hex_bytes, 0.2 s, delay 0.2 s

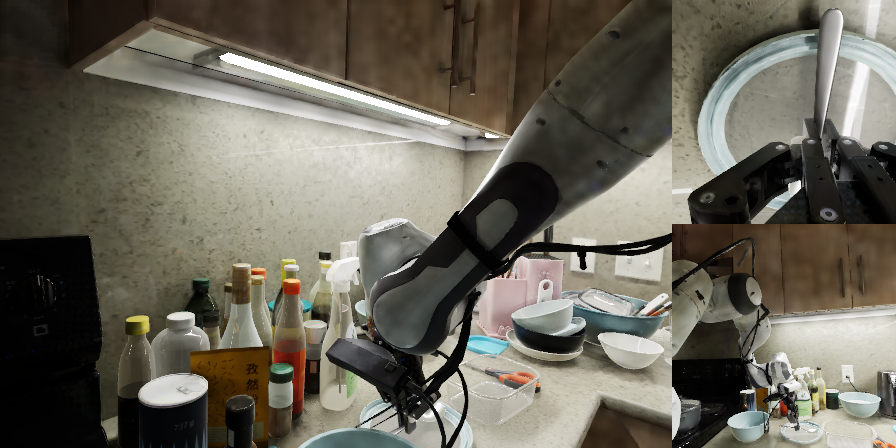R 129 383 622, 17 97 16, -67 0 74, 9. Camera 409, 0 9 100, 100 -3 0

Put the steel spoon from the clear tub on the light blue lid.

8008008008008008009E9
